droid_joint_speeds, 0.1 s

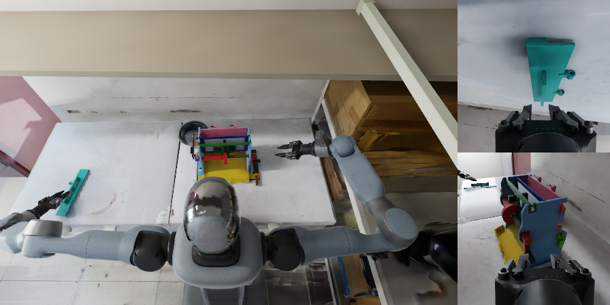R joints -104 -8 71 94 67 -11 -61, 477 -269 225, 30 78 -55, 94 -35 0, 39. L joints 86 5 18 -36 47 17 -75, 334 802 68, 85 -19 -48, 14 98 -13, 30. Camera -174 -43 1177, 56 1 -83, 1 -100 -1

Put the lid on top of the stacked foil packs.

[0.00, 0.00, 0.00, 0.00, 0.00, 0.00, 0.00, 0.62, 0.04, -0.02, 0.08, 0.02, -0.15, 0.01, -0.02, 0.71]
